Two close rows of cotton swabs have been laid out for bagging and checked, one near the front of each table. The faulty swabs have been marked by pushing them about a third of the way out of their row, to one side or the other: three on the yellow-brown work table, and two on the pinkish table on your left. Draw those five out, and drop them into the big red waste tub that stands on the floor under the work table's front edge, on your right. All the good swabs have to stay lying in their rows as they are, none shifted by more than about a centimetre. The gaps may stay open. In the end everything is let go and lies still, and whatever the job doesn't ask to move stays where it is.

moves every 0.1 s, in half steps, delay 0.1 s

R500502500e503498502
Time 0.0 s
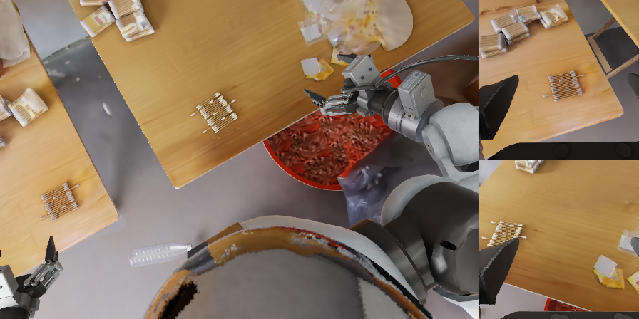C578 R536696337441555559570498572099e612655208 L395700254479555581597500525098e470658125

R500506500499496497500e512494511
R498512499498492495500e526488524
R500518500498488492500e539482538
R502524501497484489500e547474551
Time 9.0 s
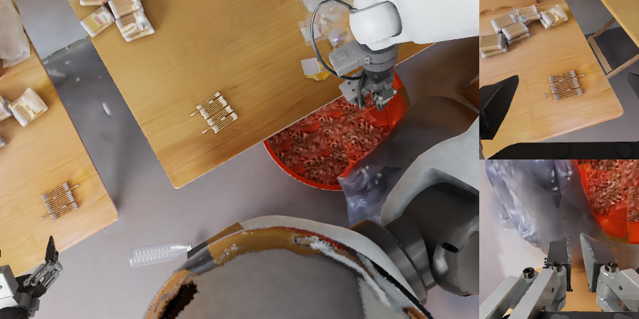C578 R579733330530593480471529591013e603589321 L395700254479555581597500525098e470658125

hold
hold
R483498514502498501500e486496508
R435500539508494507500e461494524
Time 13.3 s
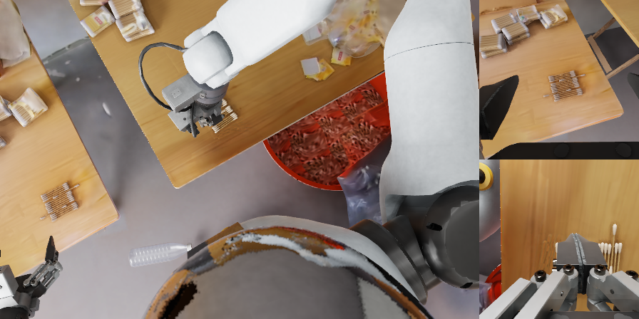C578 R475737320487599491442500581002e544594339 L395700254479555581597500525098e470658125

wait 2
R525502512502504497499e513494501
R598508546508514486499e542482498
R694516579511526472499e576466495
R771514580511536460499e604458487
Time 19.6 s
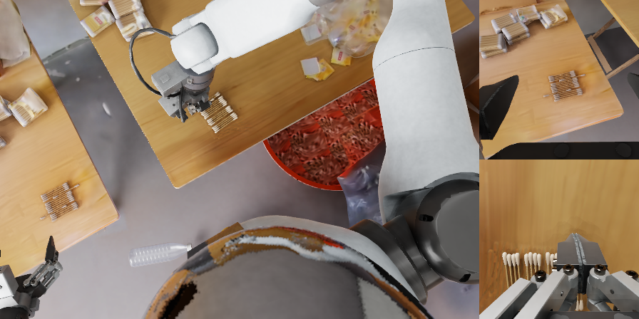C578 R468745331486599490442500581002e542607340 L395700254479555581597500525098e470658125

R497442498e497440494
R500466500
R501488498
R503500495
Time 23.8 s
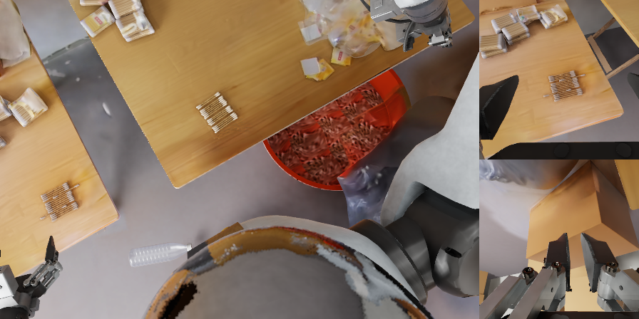C578 R614713360561579501503497600014e577570326 L395700254479555581597500525098e470658125

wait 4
L503502506e496504503
L512506523503506499500e486516508
L527510545506516497500e472532517
L541516566507524495500e456548526
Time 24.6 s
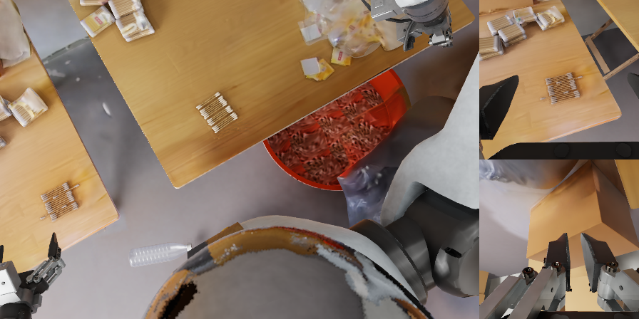C578 R615713360562579501504496600014e577570326 L397701257482554582598499522098e468660126

L552520584507528495500e442560539
L566520599507536495500e429566550
L578522606506542497500e416568561
L586526605503548499500e405564571
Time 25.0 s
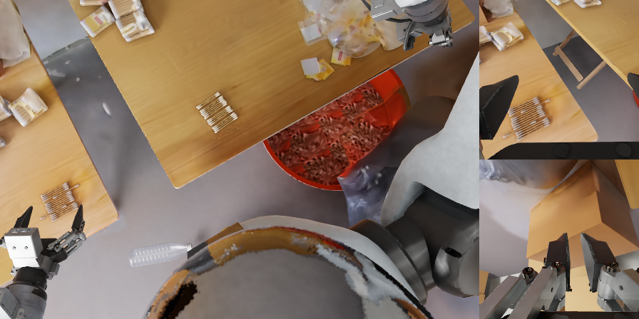C578 R615713360562579501504496600014e577570326 L409704274503550587600496499098e456671134

L593530600501552503500e398558580
L589534591495554509500e391546588
L584542575490556513500e386532594
L567548556487556520500e384516598
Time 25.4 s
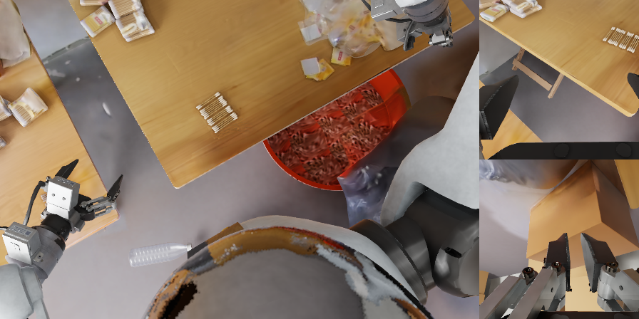C578 R615713361562579501504496600014e577570326 L428710294532552579593500462098e435682150

L544560536482552524500e385500596
L514564519477548529500e388484593
L483570502473544533500e393470589
L451566489469538535500e400458581
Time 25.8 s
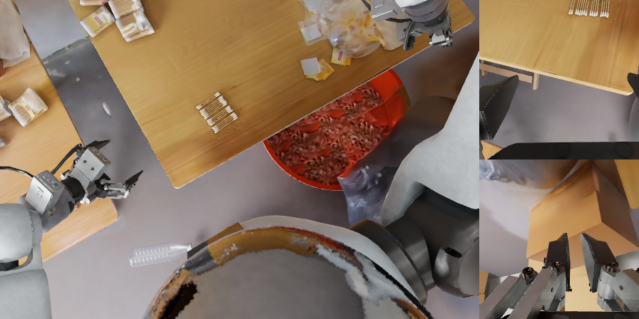C578 R615713361562579501504496600014e577570326 L436722299547569555572507431098e413681169

L424562476468530537500e410448571
L402550470468522537500e422442557
L391540462469516535500e433442547
L388526463473512533500e445442538
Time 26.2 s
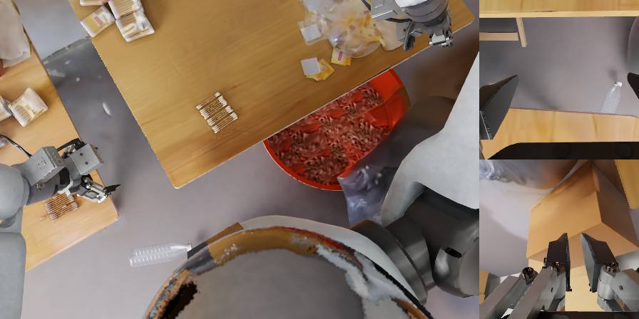C578 R615713361562579501504496600014e577570326 L421734294535589528554506416098e395671183

L393516461474508529500e455448527
L408508467480504523500e465456522
L430502474484500516500e476468514
L457502483490500510500e486482508
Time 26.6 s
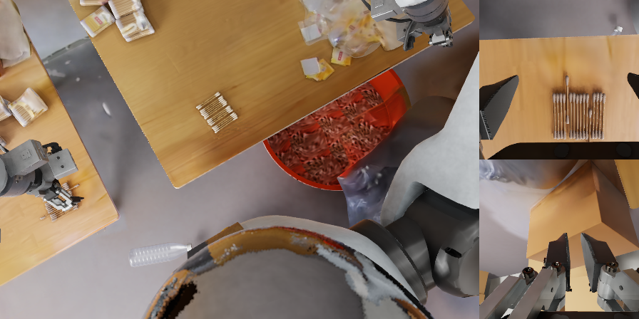C578 R615713361562579501504496600014e577570326 L402737287518598512549502413098e387662188

L481500494e495492502
L495502497
hold
hold
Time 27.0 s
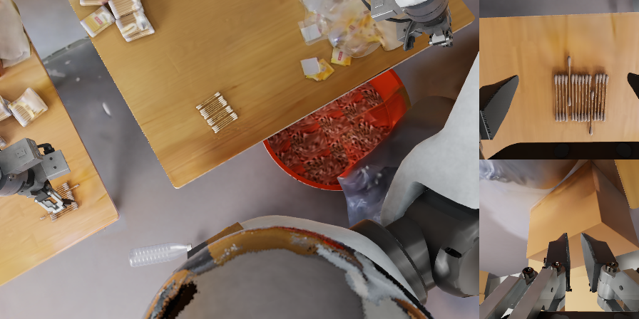C578 R615713361562579501504496600014e577570326 L398737286515598509549501413098e385660189

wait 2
L501508498500500500460
L502518501500500500460
L503526502500500500460
L506526501500498500460e491488504
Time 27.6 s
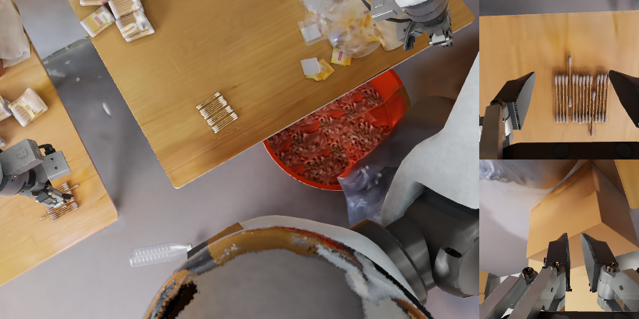C578 R615713361562579501504496600014e577570326 L398739286515599509548501413064e385660189

L504526500500498500460e489482503
L498524499500500500468
L501524503500500500483
L503524502500500500494
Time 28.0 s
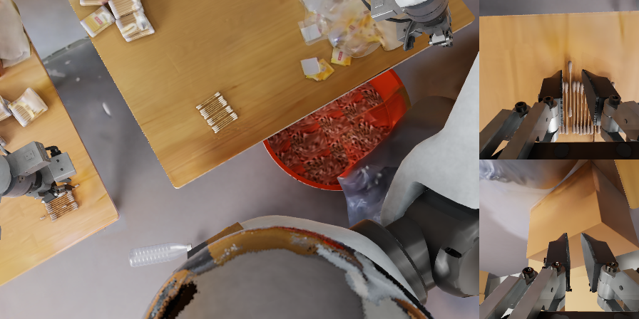C578 R615713361562579501504496600014e577570326 L398743286515598509549501413018e385659190

L506524501
L503522499e494494506
L503520502e494492506
L499516502
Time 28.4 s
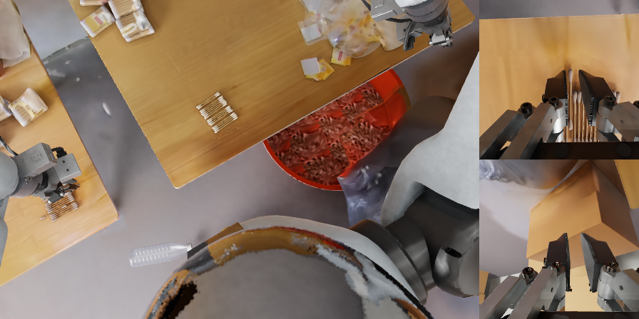C578 R615713361562579501504496600014e577570326 L400748287515598509549501413015e385660191

L499512502
L503510502
L503508499500498500485
L503504499500500500485
